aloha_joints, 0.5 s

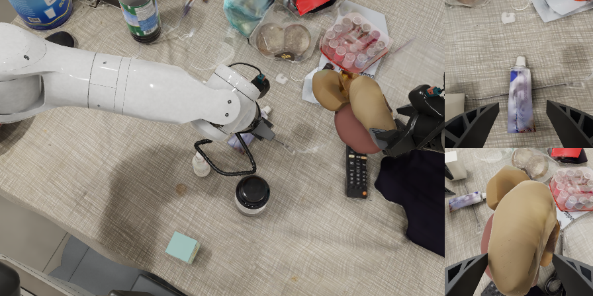R joints 2 -39 -32 -55 61 5 56, 545 -310 193, 25 51 -82, 89 -45 0, 67. L joints 26 -82 2 -73 -125 26 64, 477 -65 87, 35 -7 -93, -20 -98 0, 60. Camera 137 -177 951, 28 15 -95, 46 -89 0
[0.451, -1.434, 0.027, -1.268, -2.188, 0.448, 1.117, 0.67, 0.028, -0.672, -0.566, -0.954, 1.073, 0.091, 0.971, 0.74]

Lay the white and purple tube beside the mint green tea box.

[0.458, -1.461, 0.044, -1.180, -2.148, 0.483, 1.035, 0.67, 0.028, -0.672, -0.566, -0.954, 1.073, 0.091, 0.971, 0.29]
